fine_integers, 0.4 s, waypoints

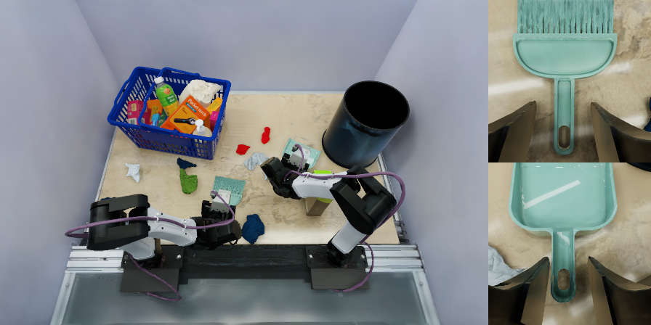R 312 -186 50, 75 -41 -51, -48 -88 1, 45. L 156 86 20, 82 -14 -56, -18 -98 -2, 61. Camera -163 9 978, 48 -1 -88, 0 -100 1
31230,-18584,5034,24595,-6177,13911,4463,15594,8571,1968,27025,-2572,14350,6075

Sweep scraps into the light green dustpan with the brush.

31371,-18156,4382,24820,-6183,13773,4538,15519,8289,1456,26972,-2570,14089,5956
